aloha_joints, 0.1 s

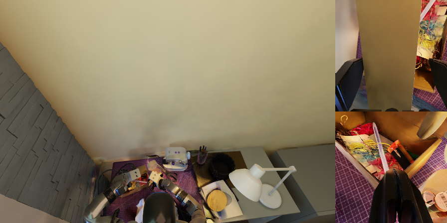R joints -48 -8 38 12 20 33 19, 314 106 72, 38 79 -49, 90 -43 1, 0. L joints -92 88 -78 -25 -35 59 -34, 307 219 150, 44 -1 -90, -85 -32 -41, 72. Camera -88 -34 1122, 69 0 -72, -3 -100 -3
[-1.598, 1.530, -1.356, -0.440, -0.612, 1.033, -0.589, 0.88, -0.835, -0.146, 0.660, 0.216, 0.346, 0.572, 0.340, 0.00]

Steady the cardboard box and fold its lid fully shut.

[-1.580, 1.553, -1.348, -0.495, -0.660, 1.060, -0.568, 0.89, -0.829, -0.183, 0.635, 0.140, 0.376, 0.646, 0.350, 0.00]
